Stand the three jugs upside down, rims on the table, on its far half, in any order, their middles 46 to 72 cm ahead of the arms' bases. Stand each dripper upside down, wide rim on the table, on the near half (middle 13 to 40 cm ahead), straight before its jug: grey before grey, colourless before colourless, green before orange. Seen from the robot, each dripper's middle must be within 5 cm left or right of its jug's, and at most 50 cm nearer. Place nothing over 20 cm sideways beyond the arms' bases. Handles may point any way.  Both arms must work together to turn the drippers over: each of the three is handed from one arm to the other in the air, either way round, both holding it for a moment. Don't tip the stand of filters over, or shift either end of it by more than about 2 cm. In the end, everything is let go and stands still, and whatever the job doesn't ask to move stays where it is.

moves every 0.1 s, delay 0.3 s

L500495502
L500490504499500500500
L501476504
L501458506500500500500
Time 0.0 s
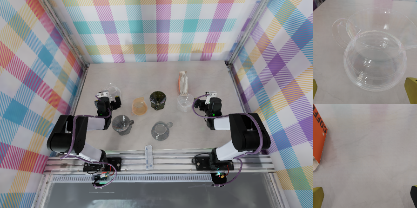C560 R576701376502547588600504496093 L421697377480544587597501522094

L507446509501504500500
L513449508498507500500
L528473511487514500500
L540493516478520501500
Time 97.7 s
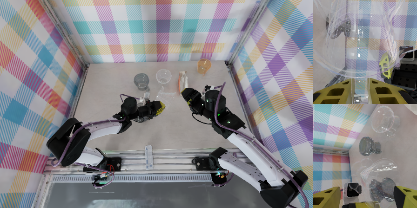C560 R537649350454541579552584486063 L511668344594515532514401507013

R580545464491501445500 L495555494517494545490
R568544457486500448500 L489552491519496547490
R561543454483500451500 L484549490520498549490
R545538459482499461500 L478543488521501551490
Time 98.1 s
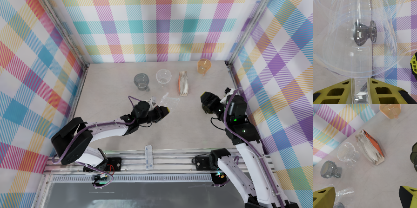C560 R566652347486546587582555484068 L517679342583538541543410497013

R534533466483499469500 L473539488523503552490
R518528479485497480500 L469532487524505553490
R508523487489497488500 L466528486524507554490
R502521493491497493500 L465525488522508549490
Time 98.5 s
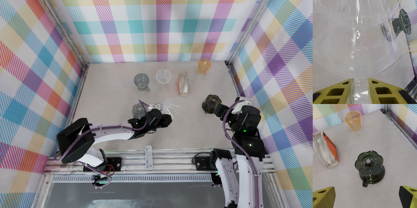C560 R586655335513550585596516476068 L517689337564558550574435481013

R501520494492498496500 L465525489519507544490
R501520494493499497500 L469530494513505533490
R501520494493499498500 L476535498508503524490
R501520495493499498500 L479539501505501517490
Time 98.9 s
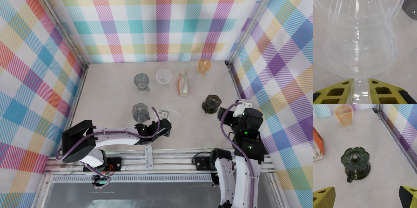C560 R589657333519552583597503476068 L514694331544567560589474463013

R501517495494500499500 L480543500503500513490
R500510497496500499500 L482537500502500510490
R501505498 L486528500502500508490
L489516501502500506490
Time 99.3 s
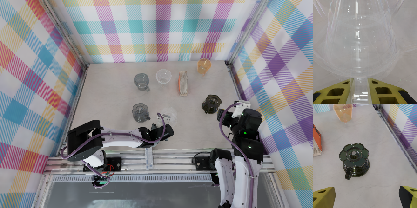C560 R589660332519555582597501477068 L511701329535569563591492459013

L488512501502500507490
L486512500502499508490
L484513499501499509490
L484513499501499509490
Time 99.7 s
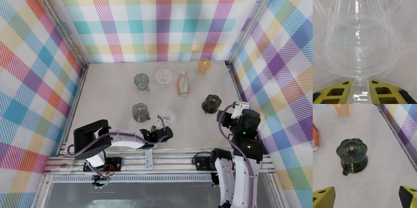C560 R589662331519557580597499477068 L511707330534569564591493458013

L485513499501499509490
L485513499501500508534
L487511498500500507535
L490508497500500506526
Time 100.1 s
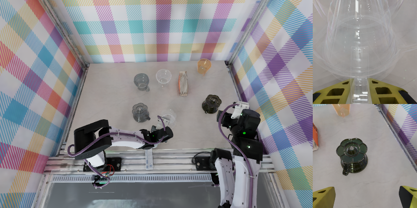C560 R589662331519557580597499477068 L511707330534569564591494459013

L495505498499500504500
L496505498499501503500
L497504498
L498502499
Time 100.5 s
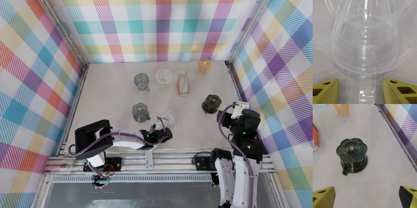C560 R589662331519557580597499477068 L508709330530569566591500459046

L496503497498500502500
L495503496
L492492490499499502500
L490481483500498501500
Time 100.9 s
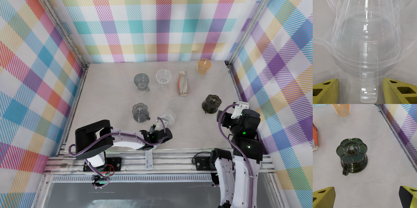C560 R589662331519557580597499477068 L507709330529570565591501459046

L490464475500498498500
L491447472501497494500
L490440474501496494500
L489440476500495496500
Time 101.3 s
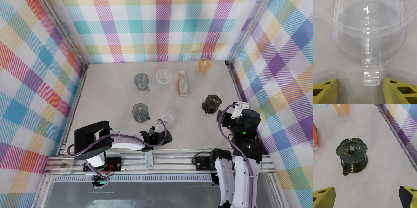C560 R589662331519557580597499477068 L505709324526573564590507456046

L488434477500494497524
L483430476500494497524
L480437479500495497513
L478448484499495497500
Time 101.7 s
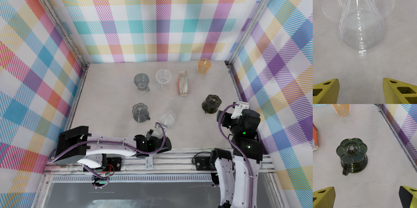C560 R589662331519557580597499477068 L503695316528571564589505455051

L481469493499495498500
L486483499499496498500
L492488502500496497500
L496487502500497495500
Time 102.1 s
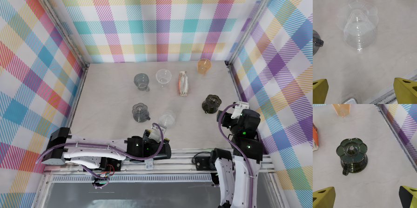C560 R589662331519557580597499477068 L500677308529571564589503455070

L498486502500497494500
L499486502500497494500
L499486502500497494500
L499486502500497493500
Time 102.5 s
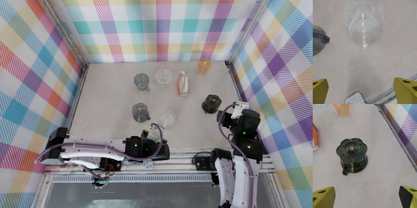C560 R589662331519557580597499477068 L499678308527572564590506456070

L500487502500497494500
L501490501500498495500
L501495501
L502497501
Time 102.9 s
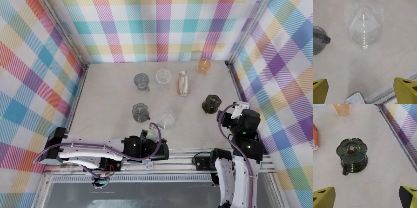C560 R589662331519557580597499477068 L498676308529571564590502457070

L502497500
L502497500
hold
hold
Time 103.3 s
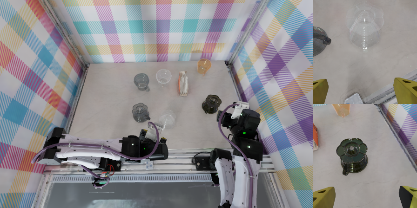C560 R589662331519557580597499477068 L498675308529571565591501458070

hold
hold
hold
hold
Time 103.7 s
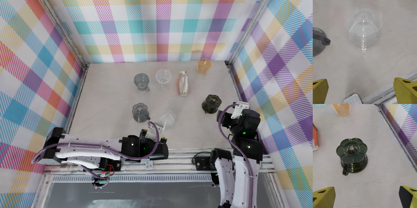C560 R589662331519557580597499477068 L498674308530570565591500458070

hold
hold
hold
hold
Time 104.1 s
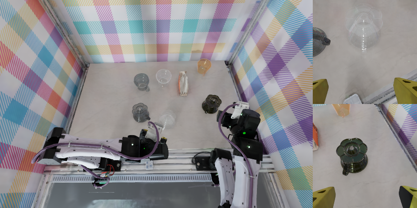C560 R589662331519557580597499477068 L498674308530570565591500458070

hold
hold
hold
hold
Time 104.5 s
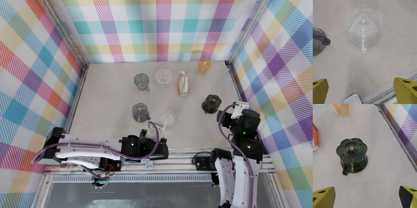C560 R589662331519557580597499477068 L498674308530570565591500458070

done
